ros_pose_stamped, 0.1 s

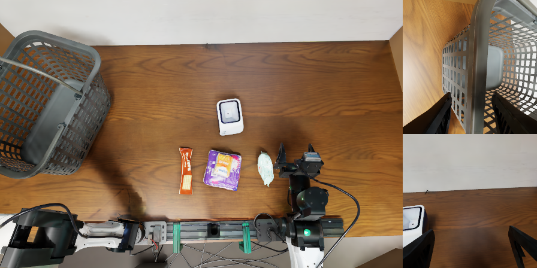R 242 -261 184, 99 -7 -9, -7 -100 2, 81. L 172 607 291, 62 16 -77, 78 -25 57, 44. Camera 39 30 944, 32 0 -95, -2 -100 0
right_pose: {position: {x: 0.2421, y: -0.2609, z: 0.1840}, orientation: {x: 0.740, y: -0.016, z: 0.672, w: 0.031}}
right_gripper: {position: 0.0808}
left_pose: {position: {x: 0.1720, y: 0.6068, z: 0.2915}, orientation: {x: 0.730, y: 0.594, z: 0.307, w: 0.142}}
left_gripper: {position: 0.0437}

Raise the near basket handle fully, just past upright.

right_gripper: {position: 0.0802}
left_pose: {position: {x: 0.1732, y: 0.6055, z: 0.2945}, orientation: {x: 0.729, y: 0.594, z: 0.311, w: 0.139}}
left_gripper: {position: 0.0449}
